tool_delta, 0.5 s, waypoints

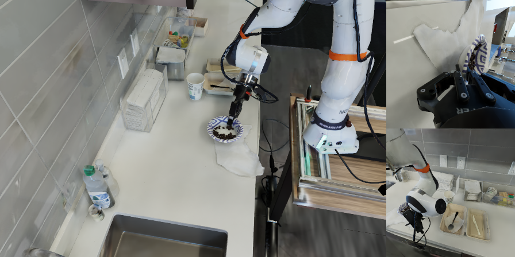R 163 944 906, -36 65 -67, -31 -76 -57, 15. Camera 994, 0 73 68, 100 0 0

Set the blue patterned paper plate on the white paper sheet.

R520505483498502499501
